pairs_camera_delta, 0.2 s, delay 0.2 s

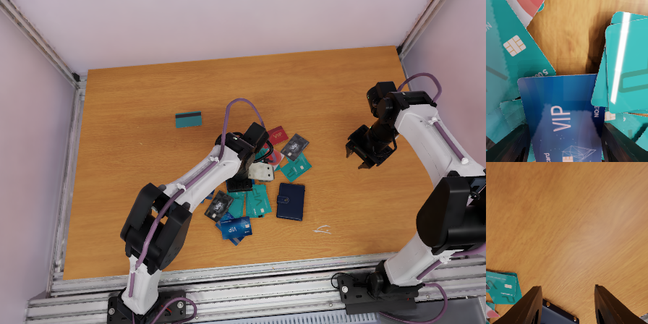R 313 -6 818, -12 45 88, 65 71 -28, 38. L -10 52 878, 2 31 95, 9 94 -32, 54. Camera 864, -2 -34 -94

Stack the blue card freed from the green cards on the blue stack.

R: position x=+0 y=+0 z=+0 grip=-1 | L: position x=-1 y=-18 z=-33 rotation rx=+0.9 ry=+0.1 rz=+0.0 grip=-4
